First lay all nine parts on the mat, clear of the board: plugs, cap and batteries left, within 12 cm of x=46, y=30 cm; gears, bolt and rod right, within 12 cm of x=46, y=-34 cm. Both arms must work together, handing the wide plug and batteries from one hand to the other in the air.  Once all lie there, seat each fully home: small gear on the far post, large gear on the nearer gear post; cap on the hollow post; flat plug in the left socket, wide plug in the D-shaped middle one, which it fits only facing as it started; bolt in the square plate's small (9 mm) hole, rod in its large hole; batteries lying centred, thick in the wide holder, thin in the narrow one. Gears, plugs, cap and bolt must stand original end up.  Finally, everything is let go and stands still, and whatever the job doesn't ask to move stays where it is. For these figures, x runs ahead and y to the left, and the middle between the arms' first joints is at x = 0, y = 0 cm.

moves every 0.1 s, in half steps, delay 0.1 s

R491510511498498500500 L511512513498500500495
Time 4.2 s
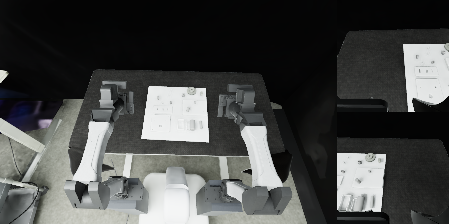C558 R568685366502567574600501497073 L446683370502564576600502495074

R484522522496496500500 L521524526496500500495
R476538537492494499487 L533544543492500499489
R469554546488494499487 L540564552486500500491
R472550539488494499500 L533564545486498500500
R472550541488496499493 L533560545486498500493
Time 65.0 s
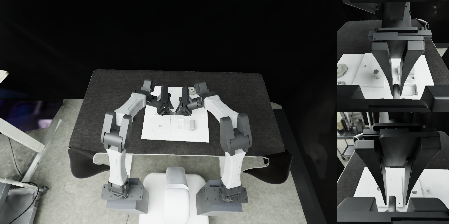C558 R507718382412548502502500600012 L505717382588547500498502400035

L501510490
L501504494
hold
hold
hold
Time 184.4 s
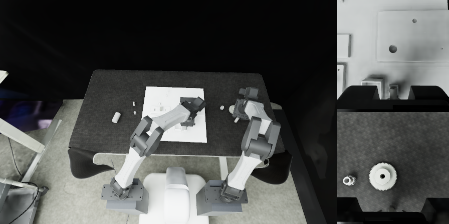C558 R599735384513590542596500470036 L523737372499591541600503496012

R496508496
hold
hold
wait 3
L500500500498500500514
L498502500498500500513
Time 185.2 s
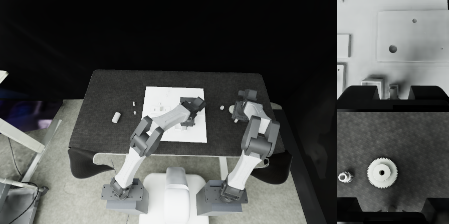C558 R598738383512591540596500471036 L523737372499591541600503496012

L500500500500500500512
L508500499
L506502497
L504502498
L504502498
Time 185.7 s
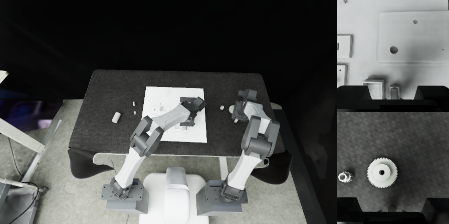C558 R598738383512591540596500471036 L522737373498591541600504496024

hold
hold
hold
hold
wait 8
R500498500500500500471 L500498500
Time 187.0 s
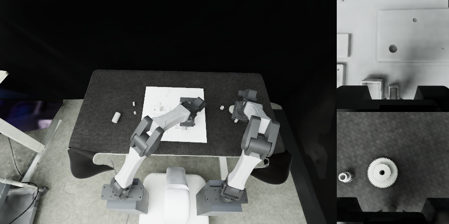C558 R598738383512591540596500470036 L523737372498591541600504496024

R502498500500500500471
R500498500500500500484
R502498500500500500494
R502498500500500500494
R502498500500500500494
L500492500
L500486500
R504488500 L500480500
R508478497 L500474500
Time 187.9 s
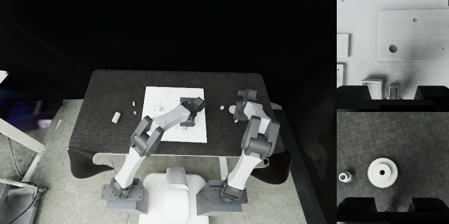C558 R598738383512591540596500471014 L523737372498592540600504496024

R508468499 L500456504
R507458507 L501442508
R494452517508498497490 L487440507
R482450520510496497490 L475440509504502496500
R464454516508490497490 L446442506504504496500
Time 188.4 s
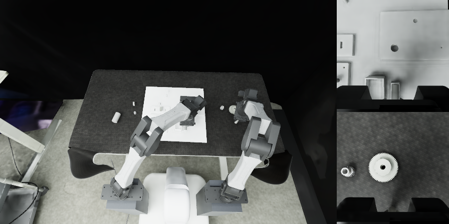C558 R597735380511592537596500471014 L522734372497592539600505496024

R445460512506484497490 L422438506504506496500
R445466510506484499490 L416444509506508495500
R438470505504482500490 L414452507506512495500
R429476496502480500490 L414460501502514498500
R417480491500478498490 L407464498500514500500
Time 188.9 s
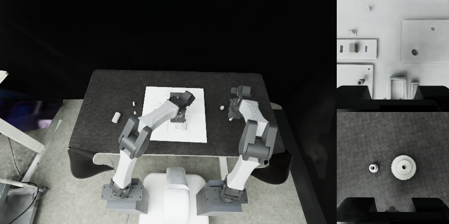C558 R586729382507591541598501481014 L508728373499592540600503496024

R439488491498484498490 L434466499502512498500
R440490488498486498490 L434470499504514498500
R436490487498484498490 L429474498504514498500
R426486486498482498490 L413476497504514500500
R441488490500486498490 L430476500504512500500
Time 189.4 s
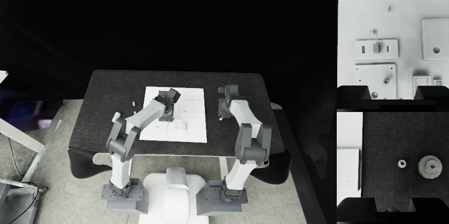C558 R571726381501591540600501495014 L493726374501592539600502492024

R443488490500486498490 L432476499504514500509
R438490489498486498490 L427480498504514500509
R428488488498484498490 L413484497504514500500
R439486495500488498490 L429482498504512500500
R439482499504488498490 L431482495504514500505
